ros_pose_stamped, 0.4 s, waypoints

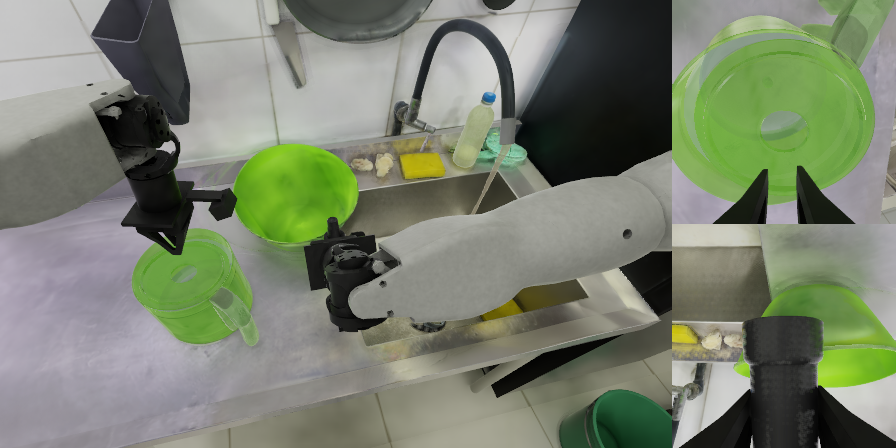R 474 -21 182, 70 -5 -71, 3 100 -4, 37. L 520 234 205, -18 9 -98, -97 17 19, 17. Base. Head -12 52. Camera 172 47 652, 60 -13 -79, -20 -98 1
right_pose: {position: {x: 0.4738, y: -0.0213, z: 0.1824}, orientation: {x: 0.005, y: 0.924, z: -0.026, w: 0.381}}
right_gripper: {position: 0.0375}
left_pose: {position: {x: 0.5198, y: 0.2337, z: 0.2055}, orientation: {x: 0.636, y: -0.765, z: -0.090, w: 0.041}}
left_gripper: {position: 0.0172}
base: {forward: 0.0000, left: 0.0000, turn_left: 0.000}
head: {pan: -0.211, tilt: 0.907}

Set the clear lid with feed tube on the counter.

right_gripper: {position: 0.0331}
left_pose: {position: {x: 0.5127, y: 0.2362, z: 0.1722}, orientation: {x: 0.634, y: -0.766, z: -0.093, w: 0.047}}
left_gripper: {position: 0.0164}
head: {pan: -0.212, tilt: 0.907}
